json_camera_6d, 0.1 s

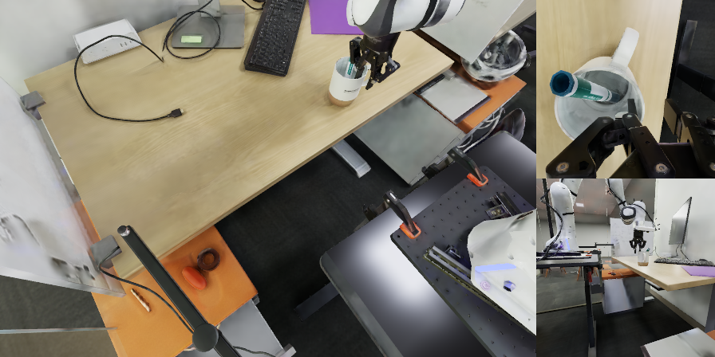R 254 -260 767, 1 46 89, 64 68 -36, 36. Camera 676, 1 -45 -89
{"arm": {"position": [0.254, -0.260, 0.767], "rotation": [0.769, -0.572, 0.286, 0.639, 0.680, -0.358], "gripper": 0.036}}

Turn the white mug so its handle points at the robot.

{"arm": {"position": [0.252, -0.265, 0.779], "rotation": [0.760, -0.578, 0.298, 0.650, 0.683, -0.334], "gripper": 0.036}}
